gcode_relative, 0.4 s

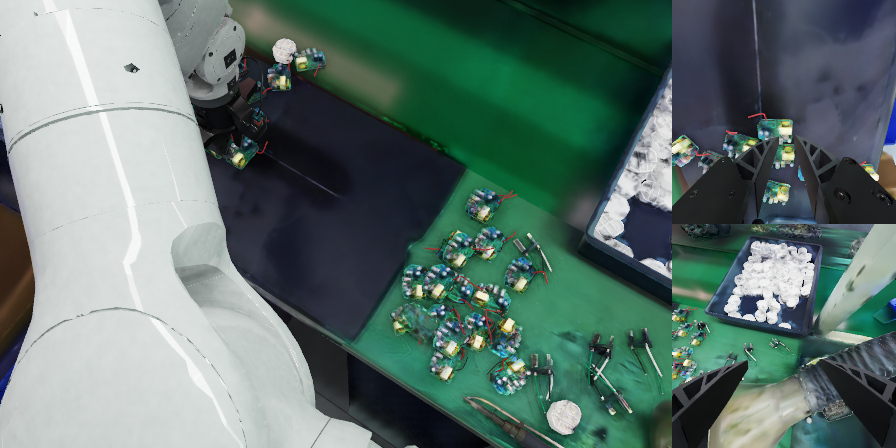R 357 -316 229, 53 14 -83, 25 -97 -1, 89. L 312 525 55, 0 0 -100, -100 0 0, 30. Camera 39 141 805, 31 20 -93, 55 -83 0

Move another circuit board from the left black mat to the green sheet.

T2 G91 G1 X0.2 Y-1.9 Z-15.2 A0.0 B0.0 C0.0 S30.0
